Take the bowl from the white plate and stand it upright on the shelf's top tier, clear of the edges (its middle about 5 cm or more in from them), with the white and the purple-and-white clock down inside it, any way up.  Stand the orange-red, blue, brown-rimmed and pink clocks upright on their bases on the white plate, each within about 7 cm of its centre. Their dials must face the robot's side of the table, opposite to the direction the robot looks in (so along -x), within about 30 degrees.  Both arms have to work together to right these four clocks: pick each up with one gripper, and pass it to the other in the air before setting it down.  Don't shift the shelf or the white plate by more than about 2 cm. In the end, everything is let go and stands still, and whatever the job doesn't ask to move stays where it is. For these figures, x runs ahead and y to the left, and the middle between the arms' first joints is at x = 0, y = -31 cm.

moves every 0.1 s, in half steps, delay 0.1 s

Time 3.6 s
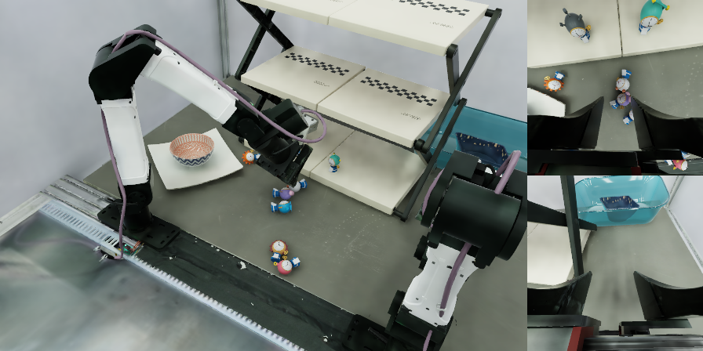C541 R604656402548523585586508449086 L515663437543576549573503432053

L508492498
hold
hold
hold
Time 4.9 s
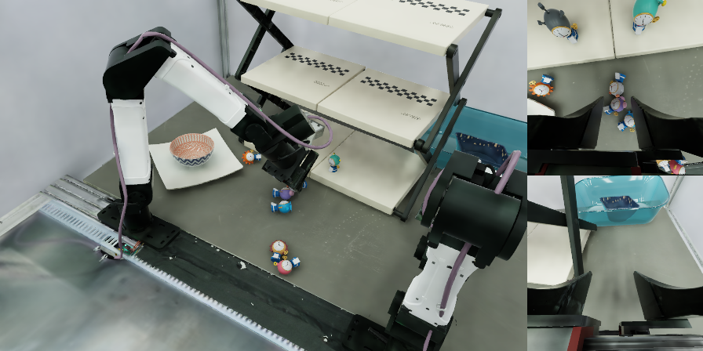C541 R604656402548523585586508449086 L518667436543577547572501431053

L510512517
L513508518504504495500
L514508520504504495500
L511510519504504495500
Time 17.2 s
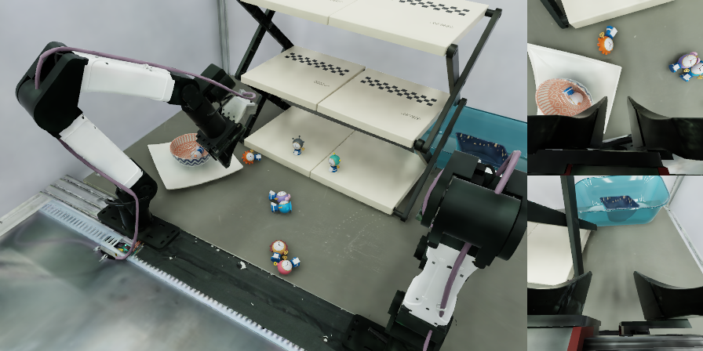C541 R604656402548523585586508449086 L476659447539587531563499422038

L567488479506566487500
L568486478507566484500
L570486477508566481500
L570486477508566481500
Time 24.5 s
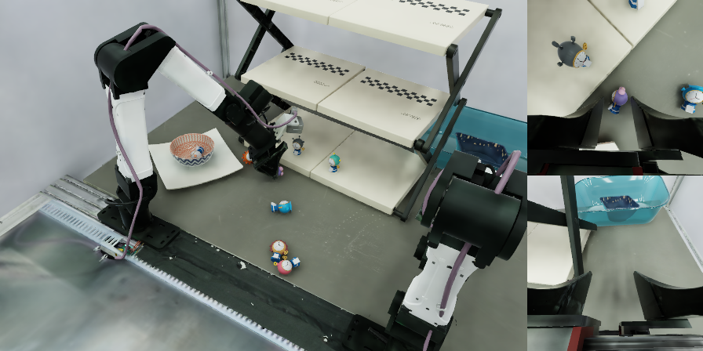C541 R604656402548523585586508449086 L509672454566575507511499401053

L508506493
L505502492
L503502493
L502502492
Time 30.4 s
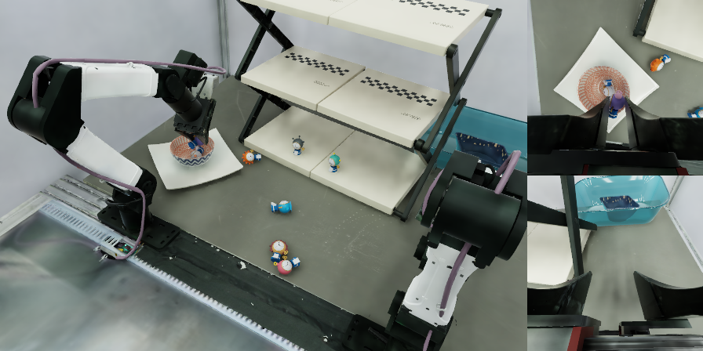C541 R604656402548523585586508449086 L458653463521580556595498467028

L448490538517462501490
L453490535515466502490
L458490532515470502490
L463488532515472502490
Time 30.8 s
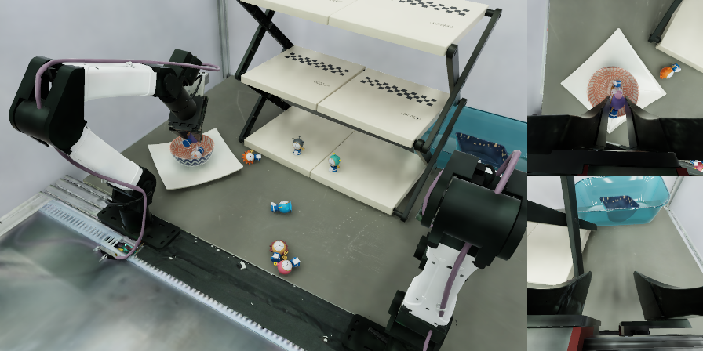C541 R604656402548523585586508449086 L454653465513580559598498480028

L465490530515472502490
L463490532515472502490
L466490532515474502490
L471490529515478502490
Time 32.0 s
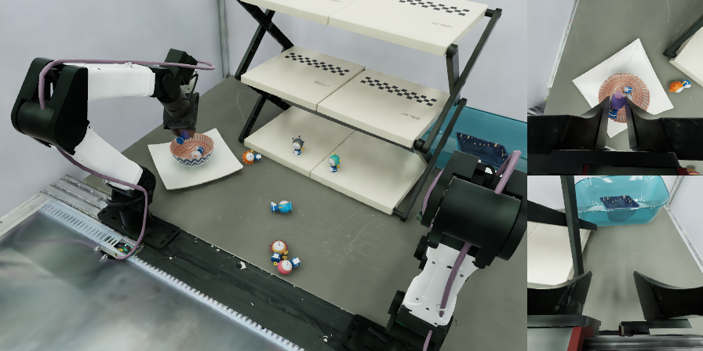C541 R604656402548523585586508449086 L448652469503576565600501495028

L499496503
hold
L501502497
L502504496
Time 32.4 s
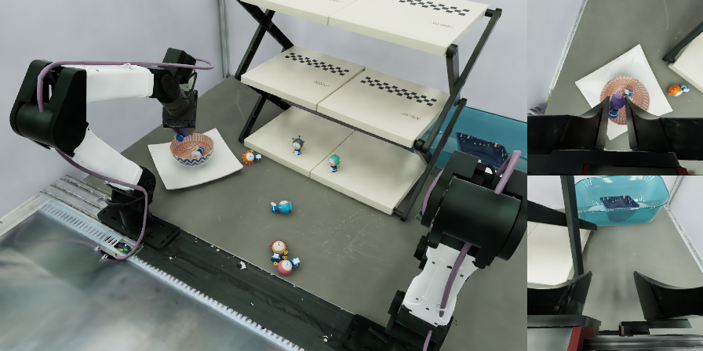C541 R604656402548523585586508449086 L447651470502574567600500497028

L502502496
L502502496
L502502496
L502502496
L502502496
L502502496
hold
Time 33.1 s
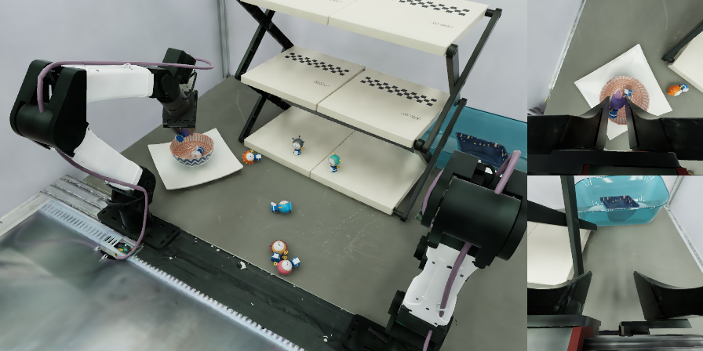C541 R604656402548523585586508449086 L448651470503574567600500496028

hold
hold
hold
hold
hold
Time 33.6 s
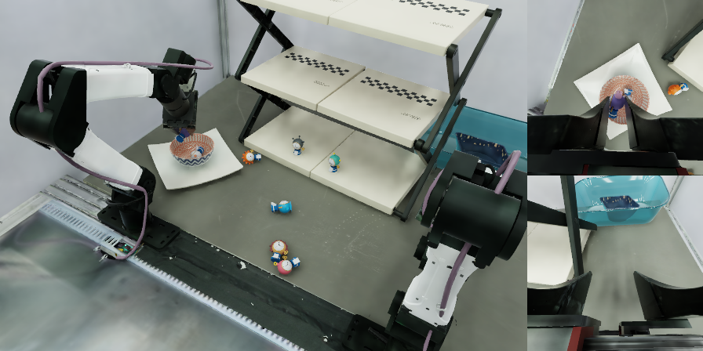C541 R604656402548523585586508449086 L448651469503575566600500496028

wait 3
L500520500
L501536497
L501538497
L503536501
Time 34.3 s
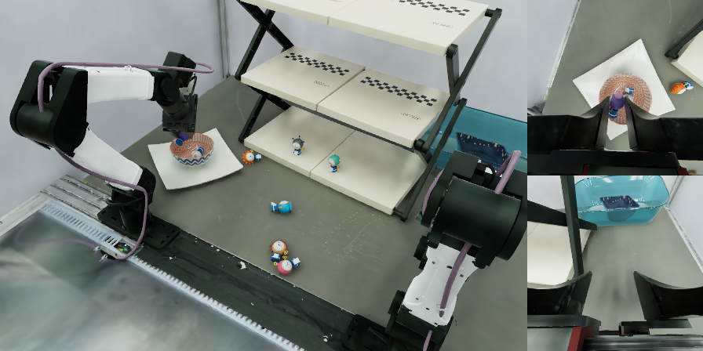C541 R604656402548523585586508449086 L447655468502576565600501496028

L508526509
L509526511506500499490
L506520510
L506514510506498499490
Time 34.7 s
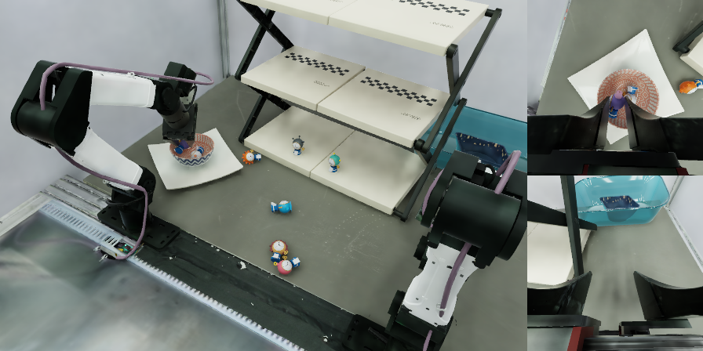C541 R604656402548523585586508449086 L446660467502577564600501496028

L506512510506498499490
L505516509506498499490
L505518509
L503516510
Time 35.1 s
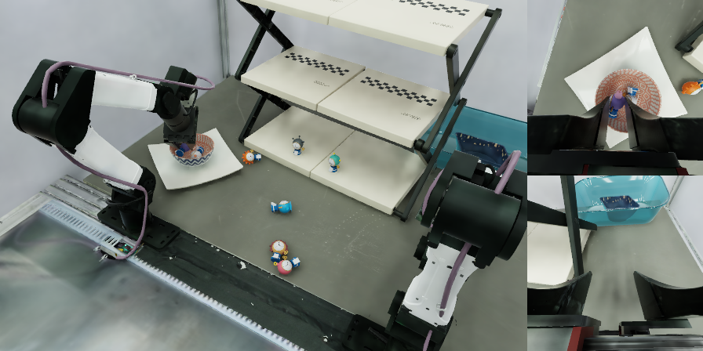C541 R604656402548523585586508449086 L447662467502577564600501495028

L503514510
L505510509
L503508505
L503508505
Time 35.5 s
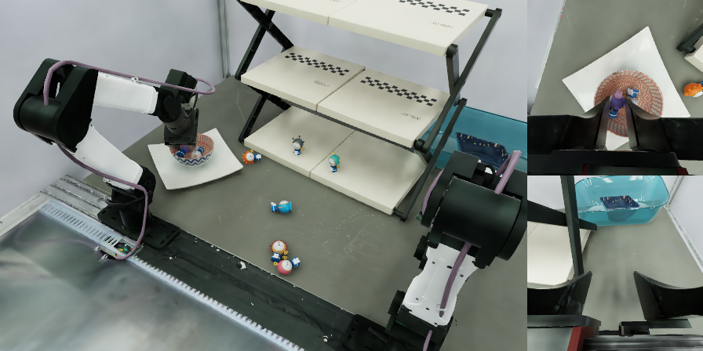C541 R603656402548523585586508449086 L447663468502576565600501496028

L502508503
L502506503502498499514
L504506502502498499510
L503506501502498499509
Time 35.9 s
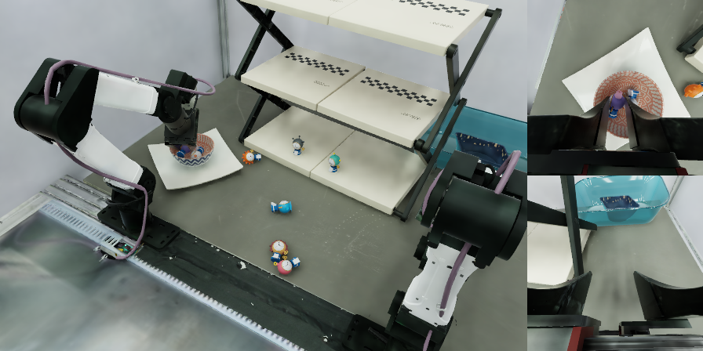C541 R603656402548523585586508449086 L447664468502575566600501496034

L503504501
L499504498
L499504498
L498502497
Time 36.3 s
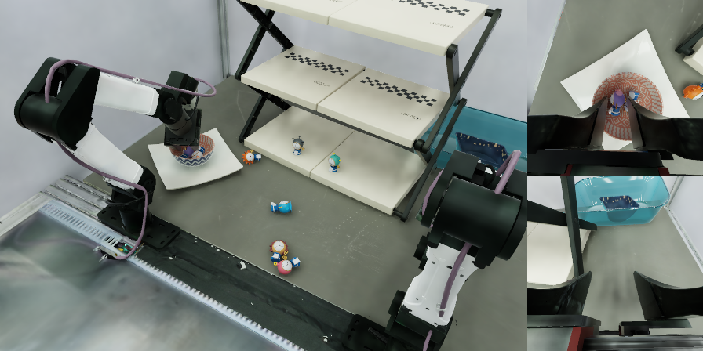C541 R603656402548523585586508449086 L447664469502574567600500496038

L498502497
L498502497
L498502497
L498502497
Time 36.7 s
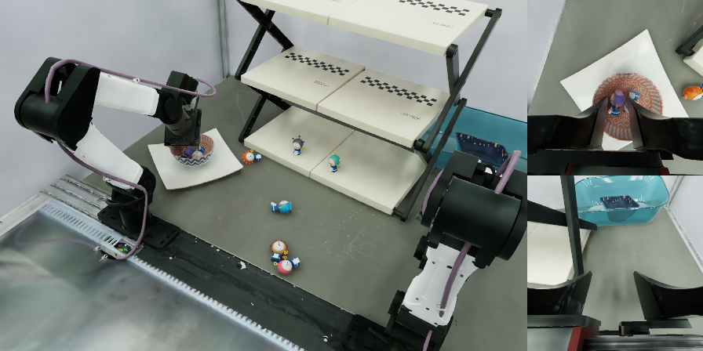C541 R603656402548523585586508449086 L447664469502574567600500497038

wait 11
L499480498
L499458498
L506426499501504506500
L519396505508506509500
L537398515524510516488
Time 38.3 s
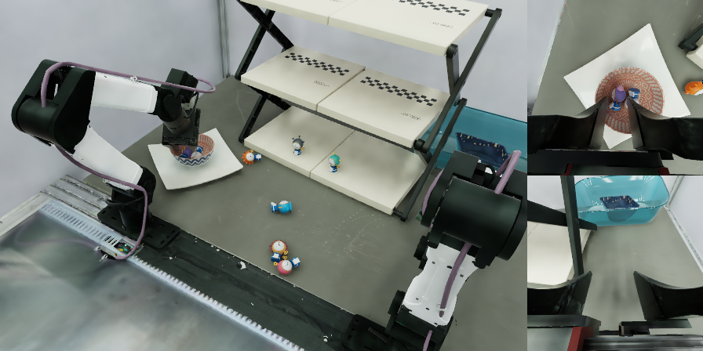C541 R603656402548523585586508449086 L447661466501577564600503495038

L543416521534508522488
L542446519540506525491
L540458525545502524500
L526462531540496516500
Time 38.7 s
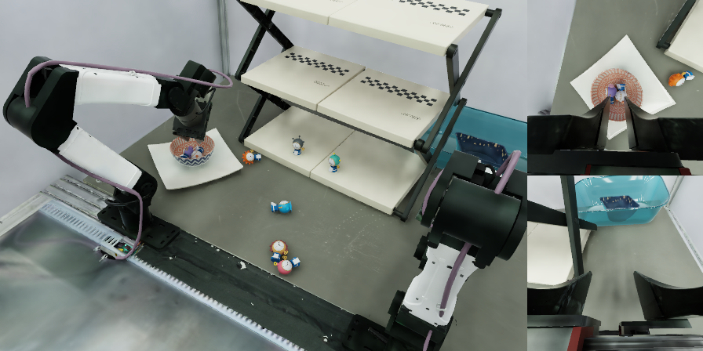C541 R603656402548523585586508449086 L455653465500570571598516484027

L525468534540492509500
L524470532538492505500
L529470529539494502500
L533472527535496500500
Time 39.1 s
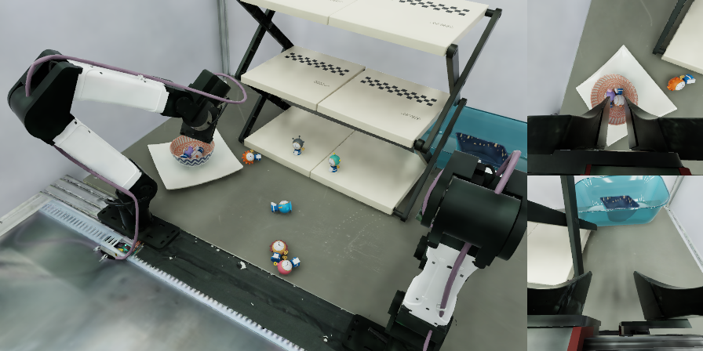C541 R603656402548523585586508449086 L458652466496560580595527484027

L526470529534496498500
L526468529531494498500
L523470526526496496500
L523470523526496496500
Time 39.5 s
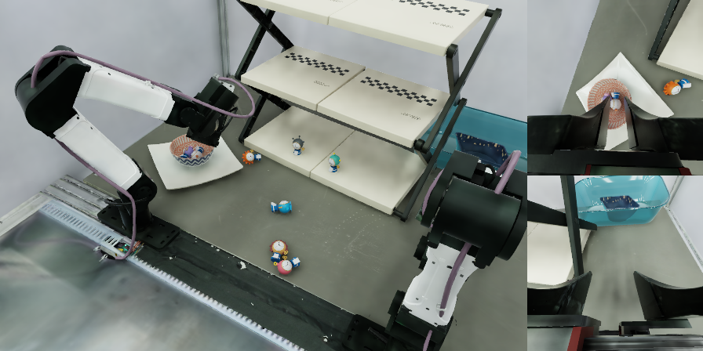C541 R603656402548523585586508449086 L462652467495551586594532486027

L524472521526498496500
L520474518522498498500
L516474519517498497500
L510474520516496495500
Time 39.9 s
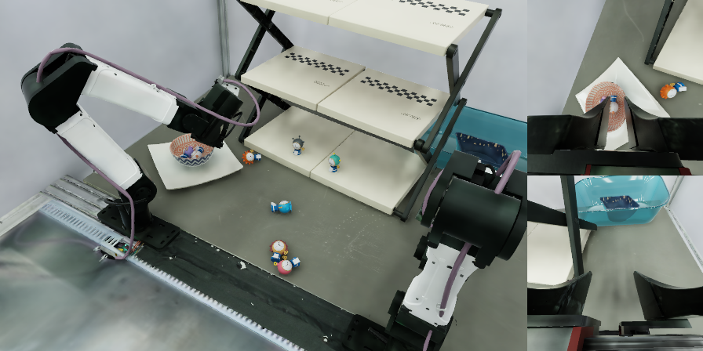C541 R603656402548523585586508449086 L464651467496546589593534487027

L508476516513496495500
L508478516510496494500
L508478514509496495500
L507480512509498495500
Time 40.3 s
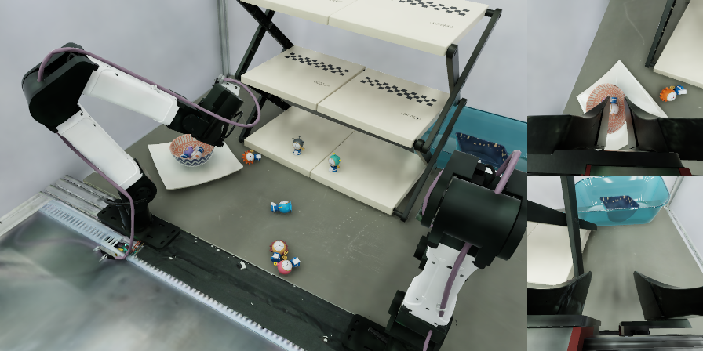C541 R603656402548523585586508449086 L464651468495543590594534489027

L508484509507498496500
L507486508505498497500
L505490504
L504494502
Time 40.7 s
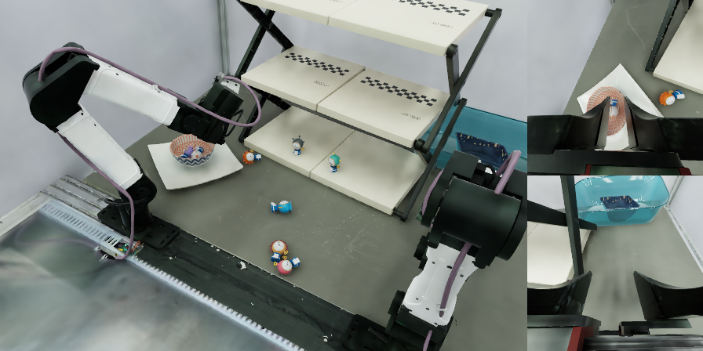C541 R603656402548523585586508449086 L464649469494540591594533491027

L505494501
L505494501
L505494501
L503498501
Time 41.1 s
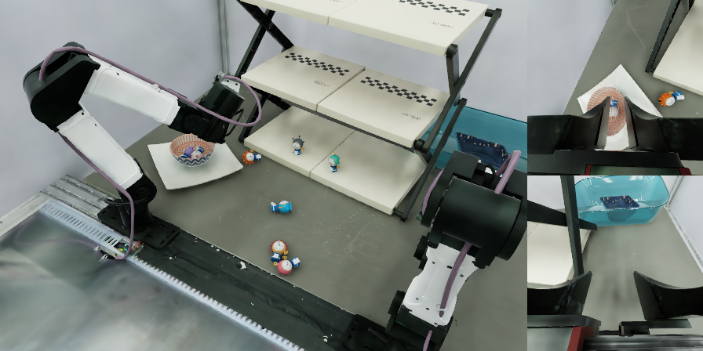C541 R603656402548523585586508449086 L465649469494540591594533492027

hold
hold
hold
L501522497
L501540497
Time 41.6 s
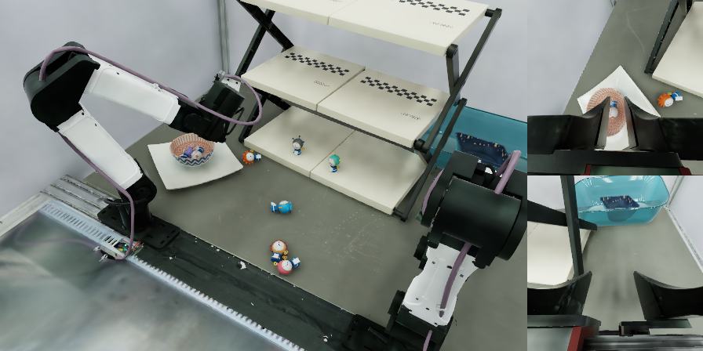C541 R603656402548523585586508449086 L465648470494540592594533492027

L501540497
L497548495
L494544494
L494544494
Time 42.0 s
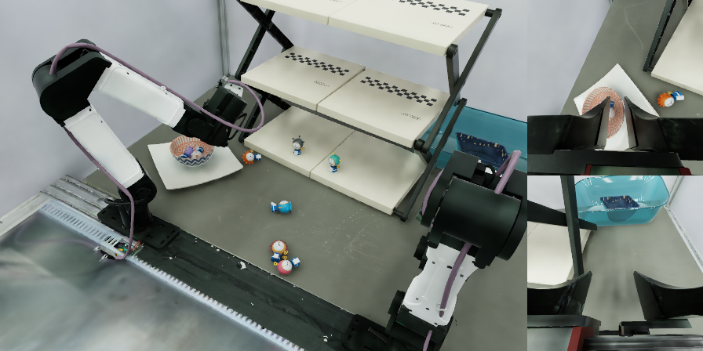C541 R603656402548523585586508449086 L466652470494540591594534491027

L492536495
L492530495
L492528495
L491532493
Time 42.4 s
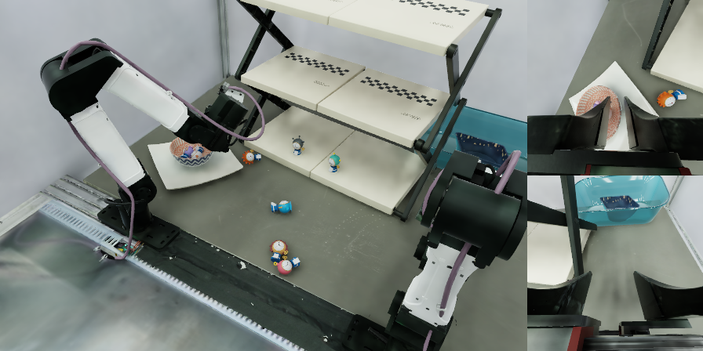C541 R603656402548523585586508449086 L467656470495540591594533491027

L489532493
L488530491
L486528492
L486524492
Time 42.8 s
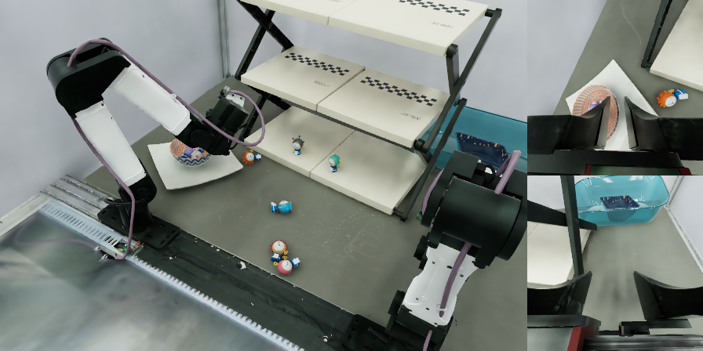C541 R603656402548523585586508449086 L467658470495540591594533491027

L486522492
L487518494
L486516492
L484518493
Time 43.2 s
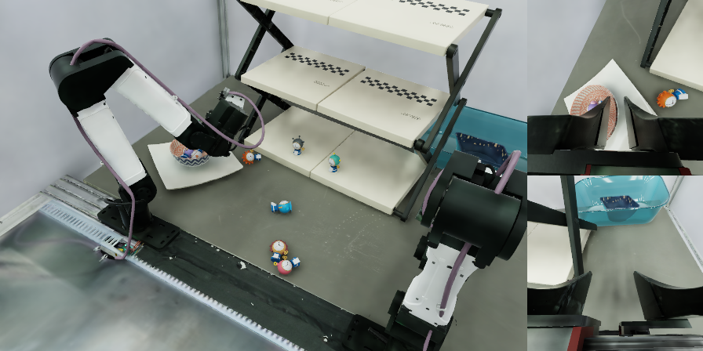C541 R603656402548523585586508449086 L467659470495540592594532491027

L483518491
L486514492498500501473
L493506497499500498473
L497500499501500497483
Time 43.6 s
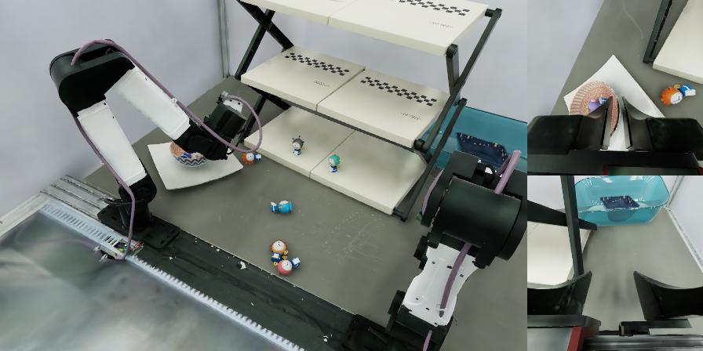C541 R603656402548523585586508449086 L465662469495540591594533491012

L501496502501500497494
L503496501501500497494
L503498501499500498494
hold
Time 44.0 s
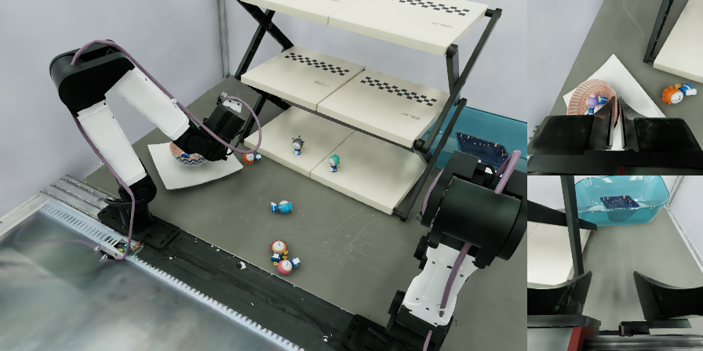C541 R603656402548523585586508449086 L465662469495540591594533491007

hold
L503496501
hold
hold
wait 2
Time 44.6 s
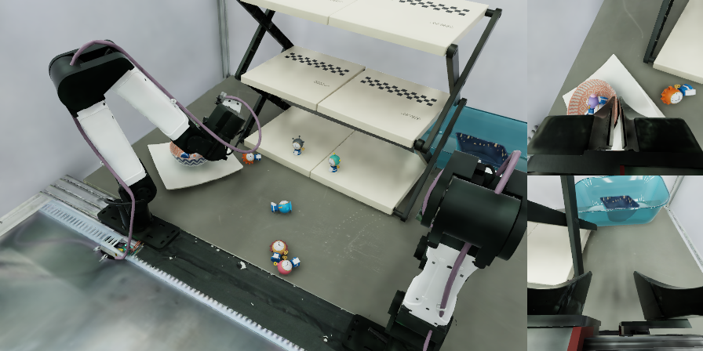C541 R603656402548523585586508449086 L465662469495540591594532491007

hold
L503476501
L504454502
L507410500503506501493
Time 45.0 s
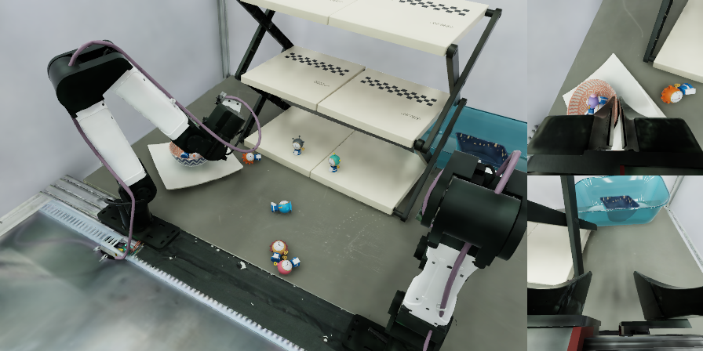C541 R603656402548523585586508449086 L465661468495542591594532490007

L515374502504508500493
L524354493503516501494
L526354485501524509493
L530364473498532515493
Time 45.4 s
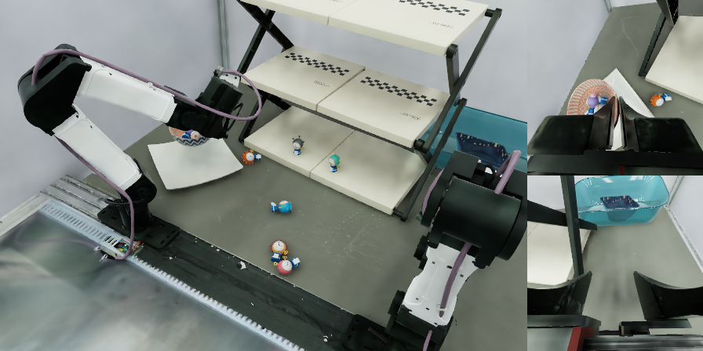C541 R603656402548523585586508449086 L468642469501539592596525489007

L531370470495536519493
L534370471497538518493
L536366471499538517493
L539364472501540513493
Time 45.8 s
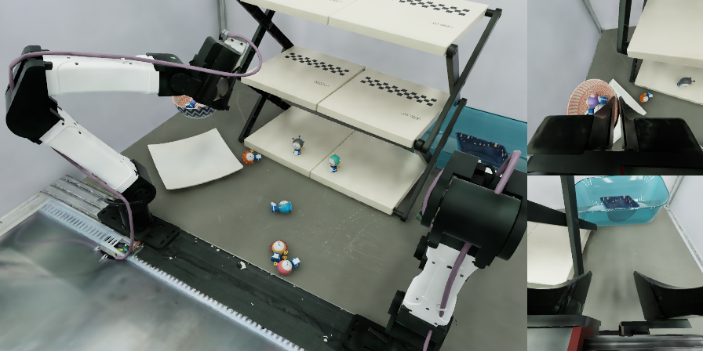C541 R603656402548523585586508449086 L474620465515539591593526474007

L542362473504540511493
L546360475506540510493
L551364476508540509493
L557366478508542509493
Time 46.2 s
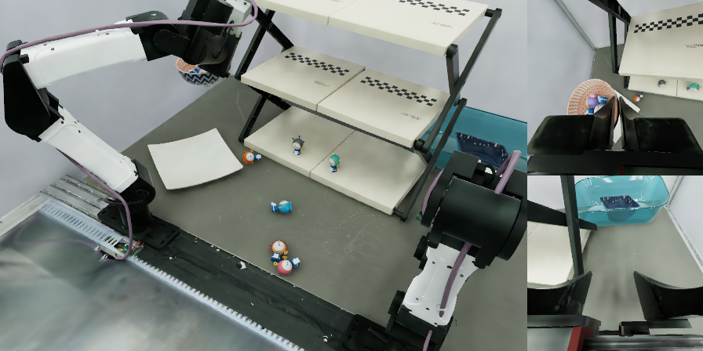C541 R603656402548523585586508449086 L480597462531537588587526458007

L558368479511542507493
L558370479513542506493
L559372481514540503493
L557380482514540503493
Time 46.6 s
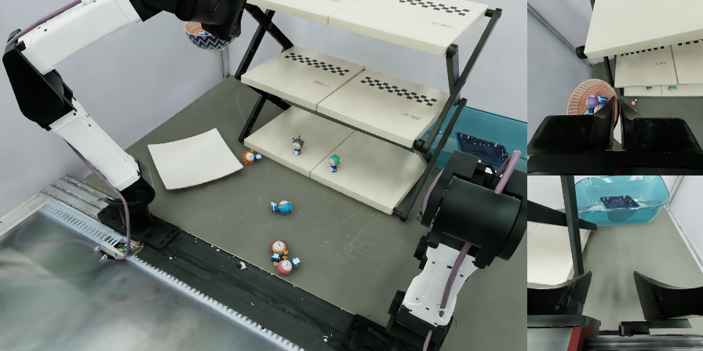C541 R603656402548523585586508449086 L487576459546534582579528445007

L558386484514538501493
L562398491514538501493
L568404497514538501493
L584414512514542501493
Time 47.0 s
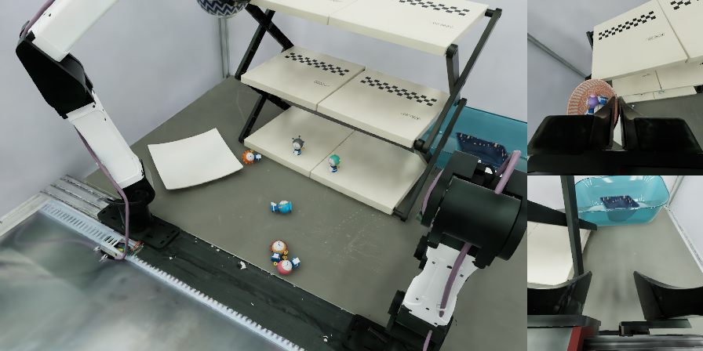C541 R603656402548523585586508449086 L494559457559530575570529434007

L596424529516544500493
L599450545516542500493
L600470550516542500493
L592480545515540498493
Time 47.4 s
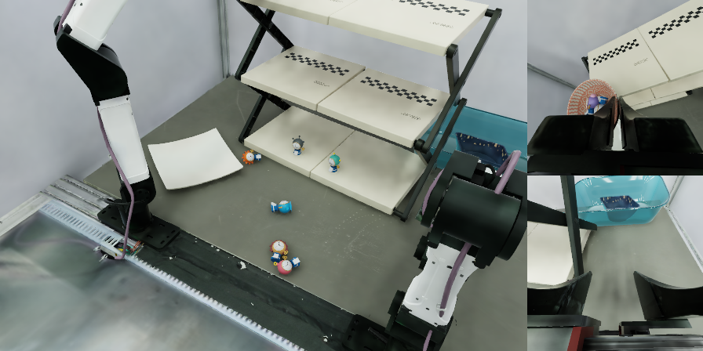C541 R603656402548523585586508449086 L505551462569528566559531425007

L569474529516532495493
L561466524517528490493
L552460520519524489493
L548454525520520486493
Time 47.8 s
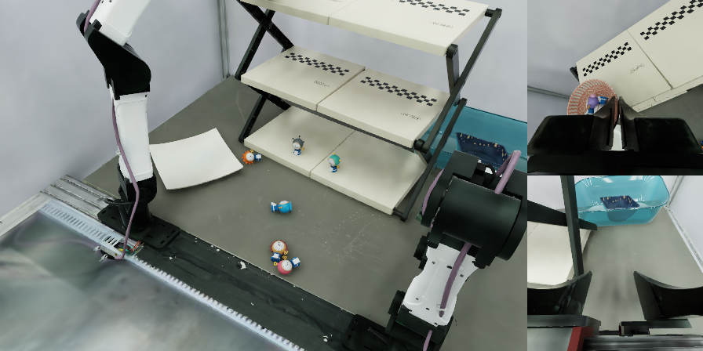C541 R603656402548523585586508449086 L514554467576532557548532418007

L546456531520518486493
L542460528518516487493
L534458522518512487493
L532454518519512484493
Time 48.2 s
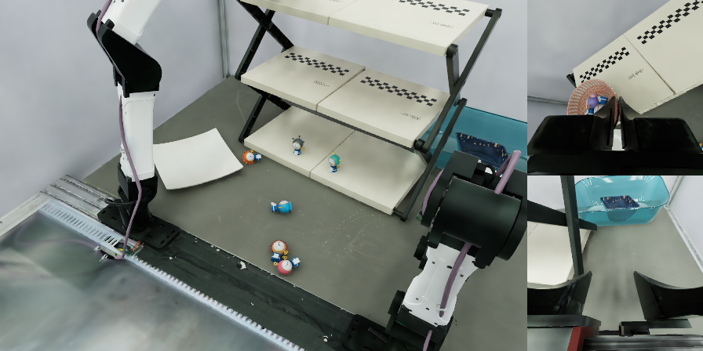C541 R603656402548523585586508449086 L518555470579532553543532416007

L529454518518512487493
L531454521519512484493
L532456525520510486493
L529466522516510488493
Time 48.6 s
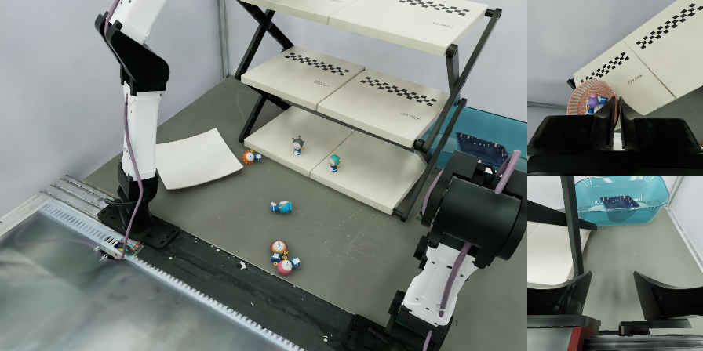C541 R603656402548523585586508449086 L520554471581530551542532415007

L528464520516508488493
L527462519516508488493
L520460514518506487493
L513460511518506487493
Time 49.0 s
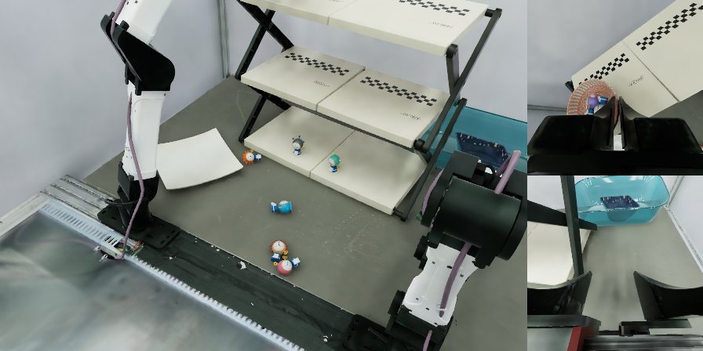C541 R603656402548523585586508449086 L522555473581531550540532414007

L512460509516506488493
L510456508518506487493
L509456507515504486493
L509458507515504486493
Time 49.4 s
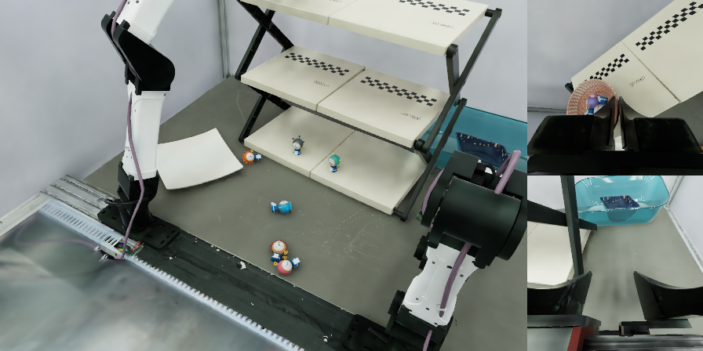C541 R603656402548523585586508449086 L523555473582530549539534414007

L508462505512502488493
L505470504508502490493
L501480502505500492493
L501486502504500495493
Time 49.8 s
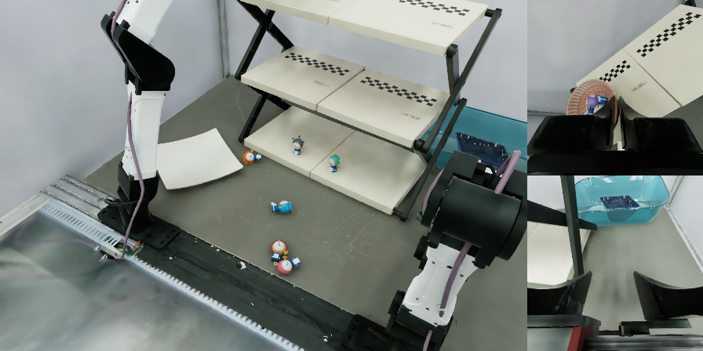C541 R603656402548523585586508449086 L524551474584525549539536415007

L500492500
hold
L496504498
L498504497
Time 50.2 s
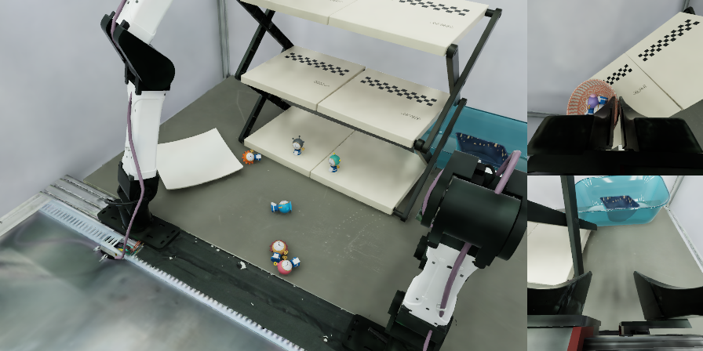C541 R603656402548523585586508449086 L524549474584522549540537416007

L498504497
L496504498
L496504498
L498504497
L499504498
L497504499
L497504499
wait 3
